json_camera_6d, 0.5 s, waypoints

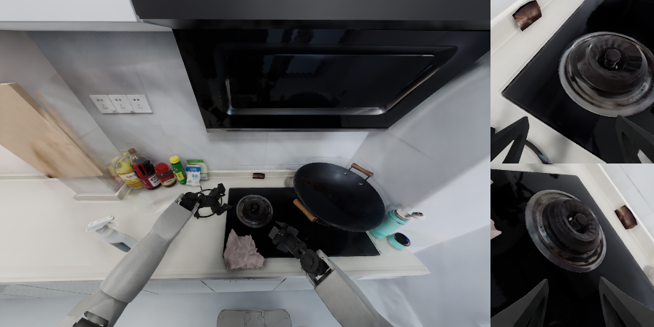R 141 303 648, -43 -14 89, 53 -84 12, 49. L -102 203 748, 69 18 70, 49 60 -64, 85. Base. Camera 756, 0 -74 -67
{"right": {"position": [0.141, 0.303, 0.648], "rotation": [-0.729, -0.531, -0.432, 0.535, -0.836, 0.124], "gripper": 0.049}, "left": {"position": [-0.102, 0.203, 0.748], "rotation": [0.530, -0.783, -0.325, 0.490, 0.596, -0.636], "gripper": 0.085}, "base": [0.000, 0.000, 0.000]}

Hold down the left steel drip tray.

{"right": {"position": [0.134, 0.296, 0.662], "rotation": [-0.826, -0.339, -0.450, 0.361, -0.932, 0.039], "gripper": 0.049}, "left": {"position": [-0.082, 0.199, 0.759], "rotation": [0.624, -0.671, -0.400, 0.268, 0.666, -0.697], "gripper": 0.090}, "base": [0.000, 0.000, 0.000]}
